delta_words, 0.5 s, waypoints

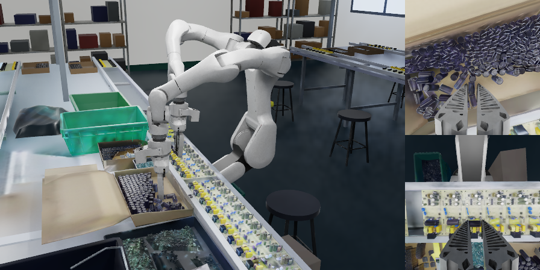R -112 748 1811, -3 100 -3, 35 -2 -94, 34. L -165 801 1494, 0 100 0, -7 0 100, 26. Camera 826, 0 34 94, 100 0 0

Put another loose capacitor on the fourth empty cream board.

R down 2 tipaway 0 close 4 L right 1 near 1 tipaway 0 close 14
